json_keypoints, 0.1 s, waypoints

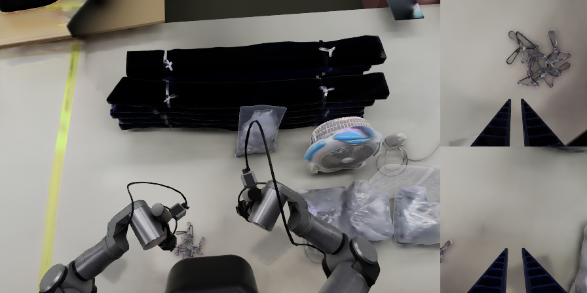R 381 -163 147, 33 9 -94, 24 -97 -1, 22. L 309 132 91, 8 -11 -99, -75 -66 1, 17. Camera 50 -44 1299, 44 -2 -90, -8 -100 -1
{"right": {"points": [341.3, -174.4, 259.2, 376.5, -143.1, 146.9, 386.5, -183.6, 146.5]}, "left": {"points": [299.7, 145.1, 210.0, 295.2, 119.9, 91.4, 322.7, 144.0, 90.8]}}

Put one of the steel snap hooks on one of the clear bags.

{"right": {"points": [342.5, -163.4, 256.8, 373.3, -133.0, 142.9, 383.3, -173.1, 142.5]}, "left": {"points": [297.1, 127.1, 202.8, 288.3, 109.4, 83.2, 315.6, 131.5, 83.0]}}
